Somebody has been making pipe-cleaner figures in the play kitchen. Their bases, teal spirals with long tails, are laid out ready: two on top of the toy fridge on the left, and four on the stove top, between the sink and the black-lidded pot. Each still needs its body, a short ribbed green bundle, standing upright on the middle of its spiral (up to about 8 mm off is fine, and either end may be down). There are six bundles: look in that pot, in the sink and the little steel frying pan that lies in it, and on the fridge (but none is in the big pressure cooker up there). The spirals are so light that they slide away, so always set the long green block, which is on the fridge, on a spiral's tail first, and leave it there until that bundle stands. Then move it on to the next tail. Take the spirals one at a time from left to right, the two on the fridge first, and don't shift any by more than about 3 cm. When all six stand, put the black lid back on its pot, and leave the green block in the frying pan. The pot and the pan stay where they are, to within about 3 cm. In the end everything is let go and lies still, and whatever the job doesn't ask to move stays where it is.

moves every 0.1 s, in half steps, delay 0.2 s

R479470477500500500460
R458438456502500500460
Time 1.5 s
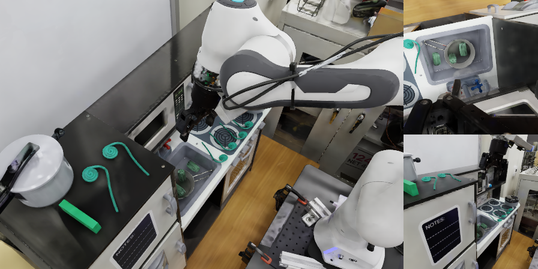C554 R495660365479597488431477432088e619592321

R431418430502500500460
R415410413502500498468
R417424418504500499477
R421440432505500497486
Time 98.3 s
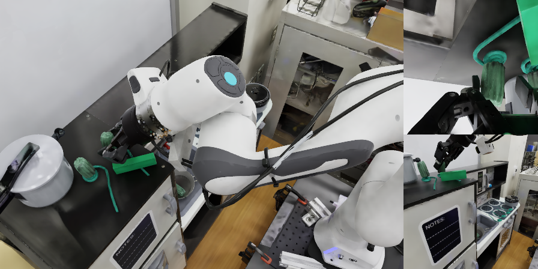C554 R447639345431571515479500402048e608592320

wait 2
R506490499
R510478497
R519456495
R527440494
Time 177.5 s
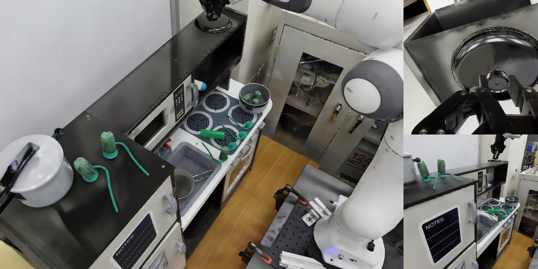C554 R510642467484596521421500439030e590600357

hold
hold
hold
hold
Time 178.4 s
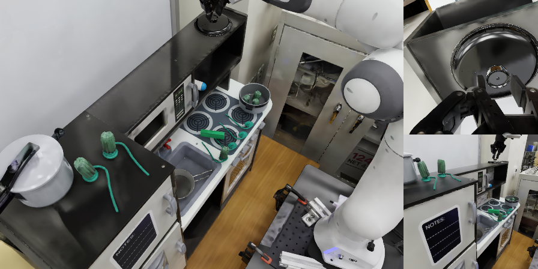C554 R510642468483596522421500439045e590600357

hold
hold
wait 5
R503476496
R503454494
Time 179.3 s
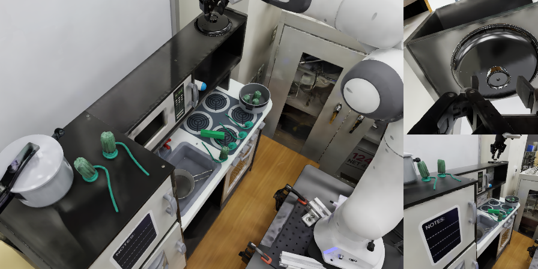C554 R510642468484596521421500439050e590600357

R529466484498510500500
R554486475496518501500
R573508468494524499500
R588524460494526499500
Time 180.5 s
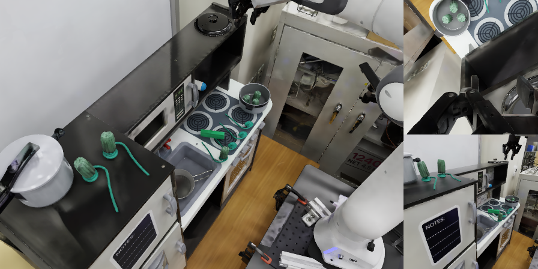C554 R537646459491598515405496468050e602594345

R565588481500532500500
R559592486500532500500
R552594491500530498500
R545596496500530498500
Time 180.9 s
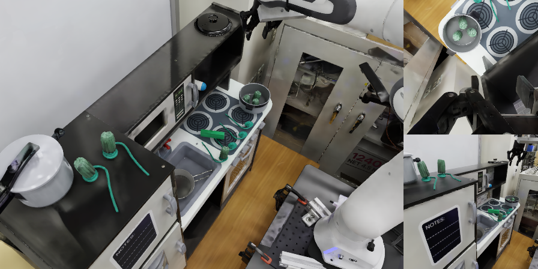C554 R546658457493599512401495484050e606593341

R538598501500530498500
R534598505498532498500
R527602512498532498500
R524604518498532498500
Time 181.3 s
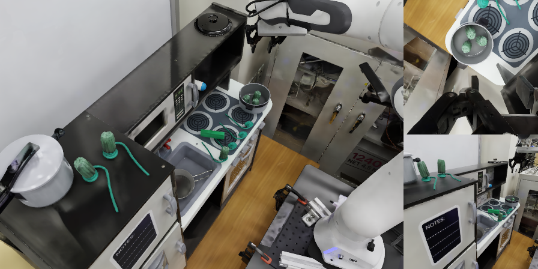C554 R551672457496599510400495500050e606593342

R519604521498532498500
R517604521498532500500
R515602520498532500500
R513600520496532499500
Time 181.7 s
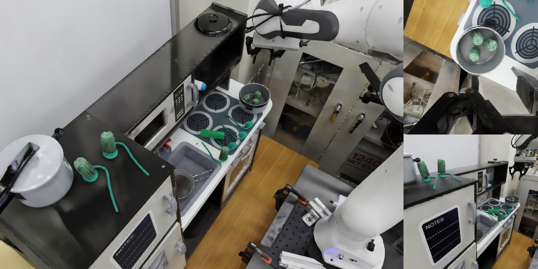C554 R554687460498600507401497517050e603594347

R511600520496534501500
R509600520496534501500
R509596520495532503500
R506572513498524502500
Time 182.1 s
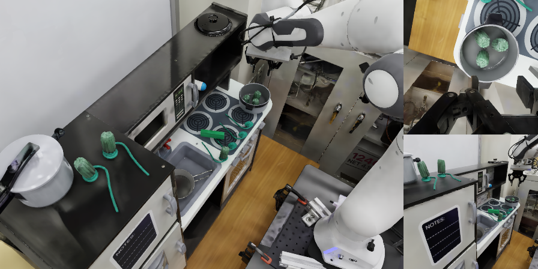C554 R556701463501600503406500533050e599597354

R505560511500520502500
R501548508500518502500
R499542508499518504500
R499538508499516504500
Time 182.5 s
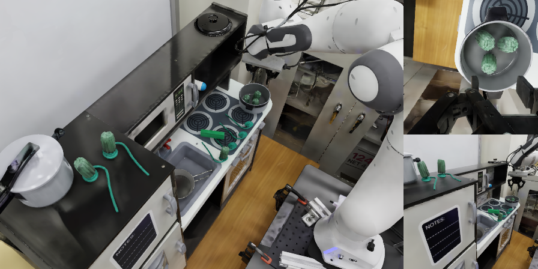C554 R557712465502600500410501543050e596599360

R501534508501514504500
R501528508502510502500
R499526508502510502500
R499522506502508502500
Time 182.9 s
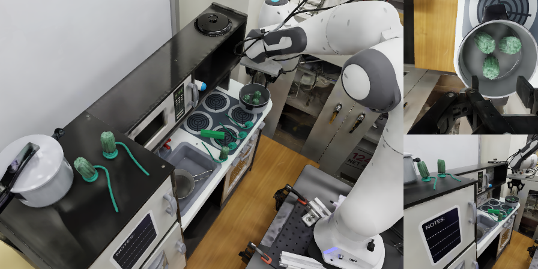C554 R558717465501600499413502549050e594601362

R499522508502508502500
R499522508502508502500
R499516506502506502500
R497512506501504504500
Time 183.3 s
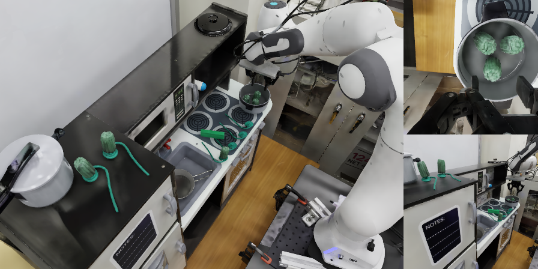C554 R558720466502600498415502552050e593602364

R497506504
R497504504
R499502504
R499504504
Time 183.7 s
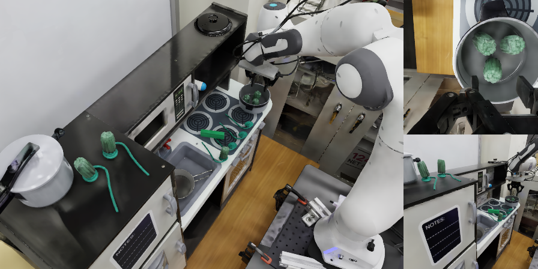C554 R558721466501600498415502553050e593602365

hold
R498504498
R499504496
R497502493
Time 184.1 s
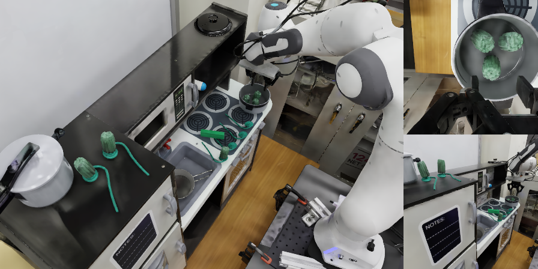C554 R558721467500600499416501554050e593603365

R499502494
R501500494
R503498494
R503498496
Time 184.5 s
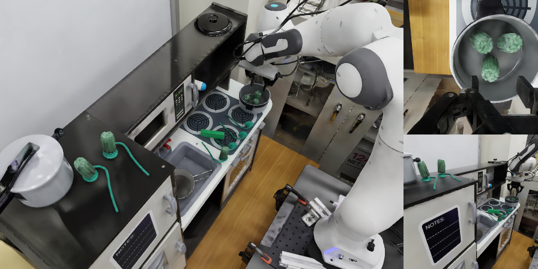C554 R557722467500600499416501554050e593603365

R503496496
R500496498
R500494498
R500494498
R500496498
R501498496
hold
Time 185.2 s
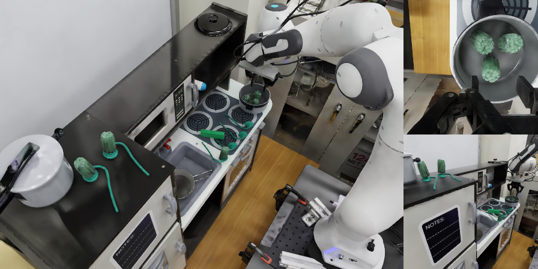C554 R558721467500600499416500554050e593602365

hold
hold
hold
hold
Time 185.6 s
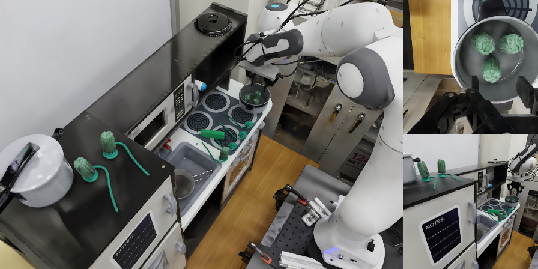C554 R558721466500600499416500554050e593602365

R500512502
R500526502
R500538502
R499546504
R499550508
R497548510
R497542510
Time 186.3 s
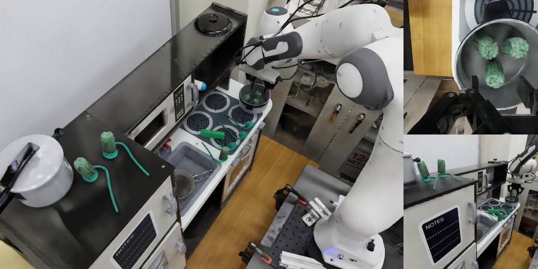C554 R558726465499600499416500554050e593603365

R496530512
R498526512
R498526512
R499528510
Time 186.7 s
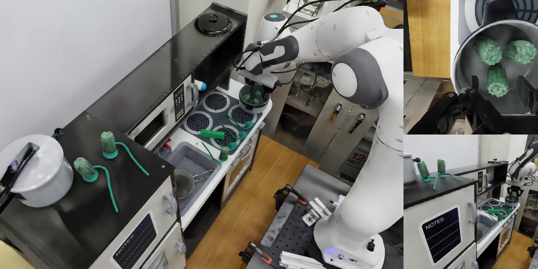C554 R558730465500600499416500554050e592604367

R499530510
R499528510
R499522510
R498516512
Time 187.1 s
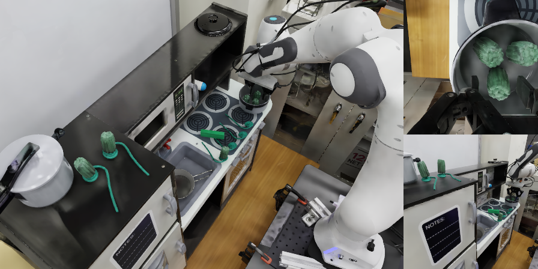C554 R558732465500600499416500554050e591605368

R498512512
R498512512
R499510510
R499508510
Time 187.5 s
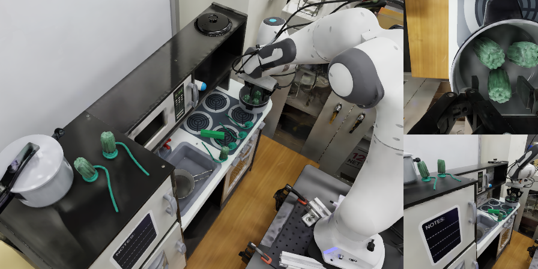C554 R558733465500600499416500554050e591605369

R497504508
R497500508
R497498506
hold
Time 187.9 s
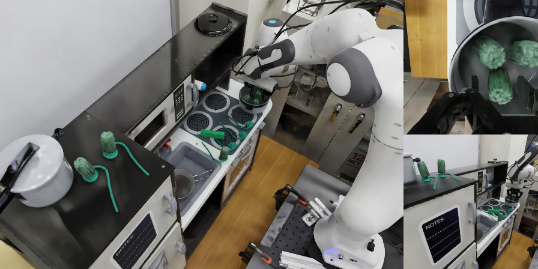C554 R558735466500600499416500554050e590606369

hold
hold
hold
R501500496
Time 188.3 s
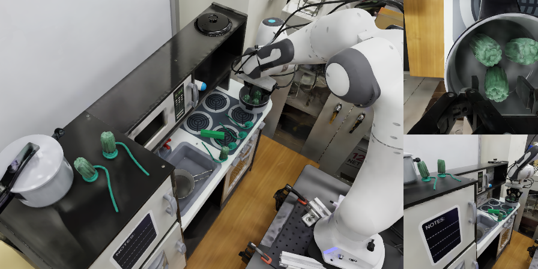C554 R558734466500600499416500553050e590606370

R501500496
R501500496
R501500496
R501500496
R501500496
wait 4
R500498500502502498460
R500498500502502498460
R500498500502502498460
R500498500502502498462
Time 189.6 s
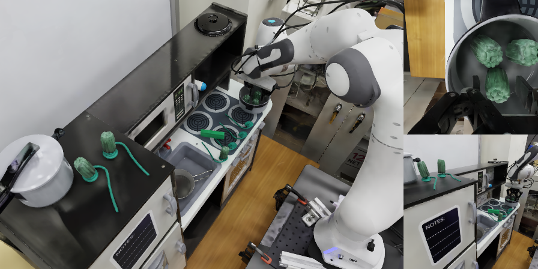C554 R558734466500600499416500553038e590606370

R500498500502502498471
R500498500502502498479
R500498500502500498479
R502498500502500498479
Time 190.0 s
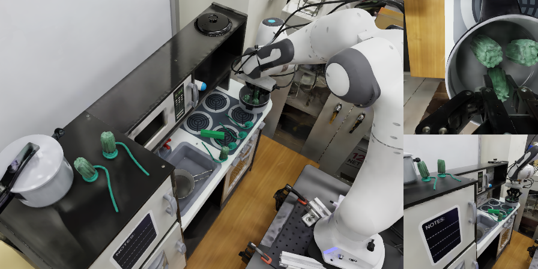C554 R557734466500600499416500554021e590606370

hold
hold
hold
hold
